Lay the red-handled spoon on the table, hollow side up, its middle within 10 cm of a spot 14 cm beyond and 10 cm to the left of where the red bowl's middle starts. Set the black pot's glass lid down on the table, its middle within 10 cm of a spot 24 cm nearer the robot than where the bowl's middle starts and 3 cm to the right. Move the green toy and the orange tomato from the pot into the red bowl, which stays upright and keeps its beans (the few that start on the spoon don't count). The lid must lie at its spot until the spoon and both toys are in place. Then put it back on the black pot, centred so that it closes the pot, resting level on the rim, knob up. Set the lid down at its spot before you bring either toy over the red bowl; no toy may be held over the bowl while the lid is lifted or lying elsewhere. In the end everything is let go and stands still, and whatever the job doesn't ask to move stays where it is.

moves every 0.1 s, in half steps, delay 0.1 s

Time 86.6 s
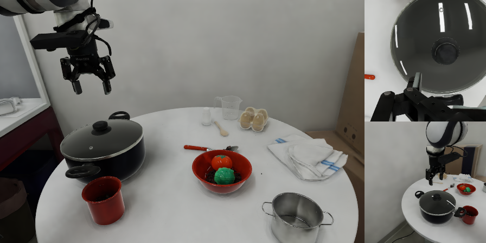C526 R436555407500600499402500521088e419431305

done
